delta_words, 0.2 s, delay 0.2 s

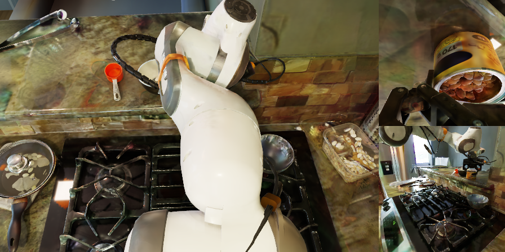R 4 663 675, -27 90 35, -79 0 -61, 84. Camera 873, 0 79 61, 100 1 0

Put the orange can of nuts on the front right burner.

R down 2 away 2 cw 1 close 40
